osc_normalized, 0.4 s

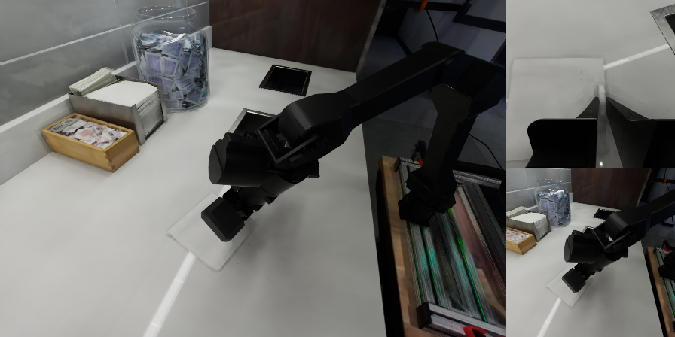R 398 212 17, 48 -15 -86, -29 -96 1, 7. Camera 287 504 398, 20 -72 -67, -94 -33 8

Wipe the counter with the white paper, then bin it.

[-0.371, -0.258, -0.008, 0.013, 0.029, 0.079, 1.00]
